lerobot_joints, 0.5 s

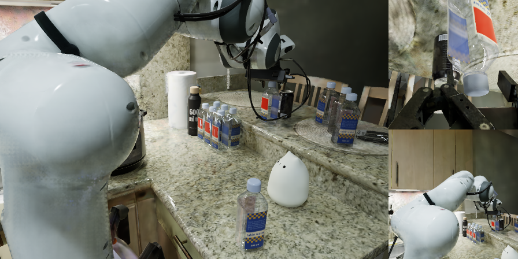R joints 8 54 11 -63 -10 159 3, 893 246 496, 62 21 -75, -31 95 1, 60. Camera -62 -302 706, 64 68 -35, 72 -69 0
{"j1.pos": 7.8, "j2.pos": 54.4, "j3.pos": 11.2, "j4.pos": -63.3, "j5.pos": -10.3, "j6.pos": 159.0, "j7.pos": 2.8, "grip.pos": 68}

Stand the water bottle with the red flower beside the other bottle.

{"j1.pos": 7.7, "j2.pos": 55.0, "j3.pos": 11.4, "j4.pos": -61.8, "j5.pos": -10.3, "j6.pos": 158.3, "j7.pos": 1.8, "grip.pos": 57}
